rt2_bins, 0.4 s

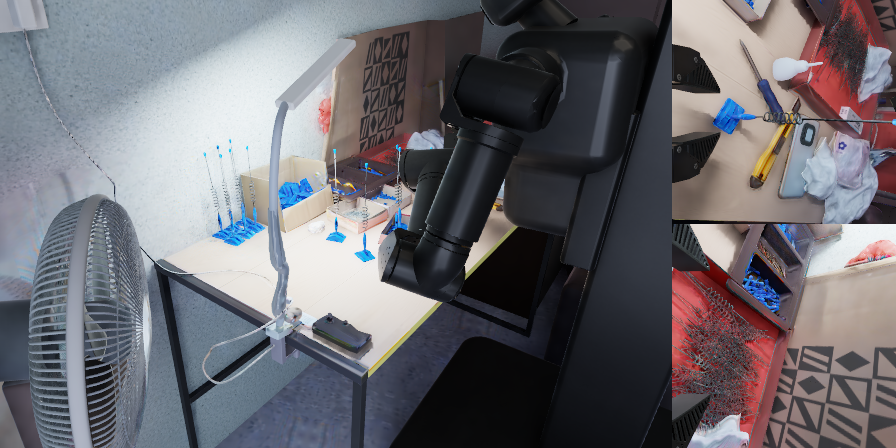R 374 -457 150, 76 31 -58, 37 -93 -1, 108. L 202 -160 63, 24 -73 -64, -93 -37 7, 39. Camera -230 981 626, 51 -72 -47, -81 -59 1

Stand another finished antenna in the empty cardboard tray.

0 128 128 128 128 128 128 0 127 123 127 128 128 126 160
